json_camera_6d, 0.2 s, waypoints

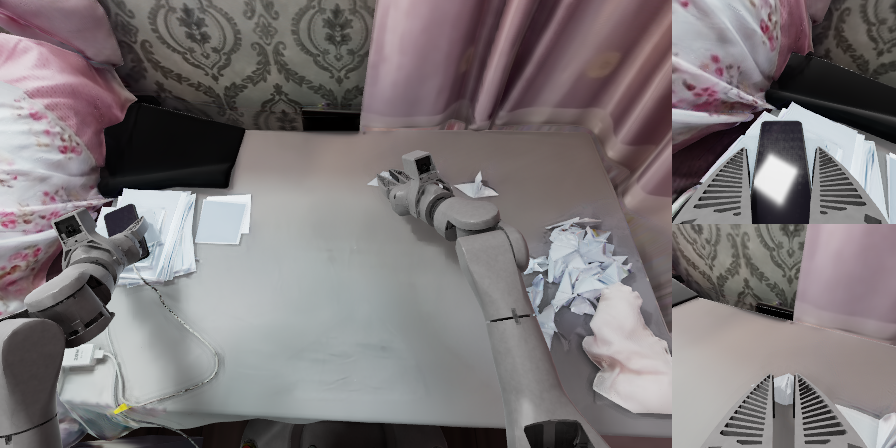R 122 -114 847, -30 -37 88, 92 -36 16, 25. L -464 15 765, -34 -28 90, 88 -43 20, 86. Camera 716, -4 -48 -88
{"right": {"position": [0.122, -0.114, 0.847], "rotation": [-0.258, -0.856, -0.448, 0.920, -0.360, 0.157], "gripper": 0.025}, "left": {"position": [-0.464, 0.015, 0.765], "rotation": [-0.331, -0.857, -0.395, 0.880, -0.432, 0.199], "gripper": 0.086}}

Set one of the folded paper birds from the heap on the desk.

{"right": {"position": [0.126, -0.113, 0.831], "rotation": [-0.257, -0.856, -0.448, 0.921, -0.358, 0.156], "gripper": 0.027}, "left": {"position": [-0.461, 0.014, 0.749], "rotation": [-0.330, -0.857, -0.395, 0.880, -0.431, 0.200], "gripper": 0.088}}
